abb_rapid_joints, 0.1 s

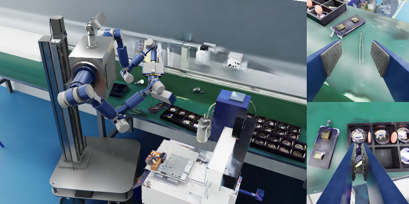R joints -67 115 62 -89 4 92 -25, 417 89 146, 27 45 -85, 86 -50 1, 8. L joints -97 -89 62 -123 -65 132 68, 297 316 136, 6 -76 -64, -100 -8 0, 50. Camera 496 -1560 1296, -9 82 -56, 99 10 0
T_ROB_R: MoveAbsJ [-66.5,114.6,62.1,-88.8,4.4,91.9,-25.3], vmax, fine, tool0;
T_ROB_R: g_MoveTo 7.5;
T_ROB_L: MoveAbsJ [-97.0,-88.6,61.5,-123.1,-65.2,131.9,68.1], vmax, fine, tool0;
T_ROB_L: g_MoveTo 49.7;

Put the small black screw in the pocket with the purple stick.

T_ROB_R: MoveAbsJ [-67.5,113.9,61.8,-87.8,4.5,90.2,-26.0], vmax, fine, tool0;
T_ROB_R: g_MoveTo 3.4;
T_ROB_L: g_MoveTo 49.8;
